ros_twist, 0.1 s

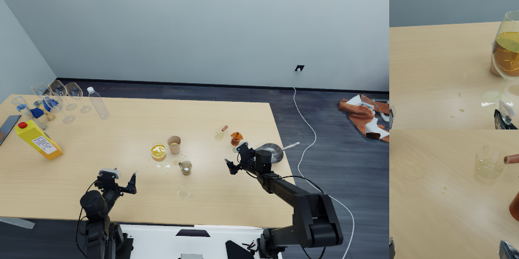R 372 -190 95, 69 53 -49, 61 -79 0, 87. L 237 295 158, 96 -16 -22, -16 -99 1, 86. Camera -86 -2 872, 62 1 -78, 3 -100 1

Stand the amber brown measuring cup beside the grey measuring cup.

right_twist: {linear: {x: 0.096, y: -0.090, z: 0.002}, angular: {x: 0.00, y: 0.02, z: -0.11}}
right_gripper: {position: 0.087}
left_twist: {linear: {x: 0.000, y: 0.000, z: 0.000}, angular: {x: 0.00, y: 0.00, z: 0.00}}
left_gripper: {position: 0.087}
